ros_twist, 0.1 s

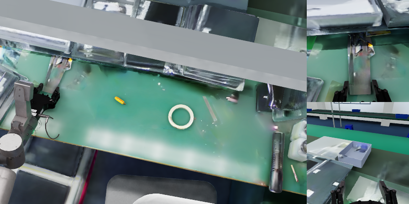R 471 -339 290, 94 26 -22, 26 -96 0, 70. L 430 398 16, 85 -13 -51, -16 -99 -1, 47. Camera 101 33 1089, 28 2 -96, 8 -100 0

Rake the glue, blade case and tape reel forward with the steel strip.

right_twist: {linear: {x: 0.000, y: 0.000, z: 0.000}, angular: {x: 0.00, y: 0.00, z: 0.00}}
right_gripper: {position: 0.070}
left_twist: {linear: {x: -0.148, y: 0.015, z: 0.002}, angular: {x: -0.02, y: 0.01, z: -0.29}}
left_gripper: {position: 0.003}
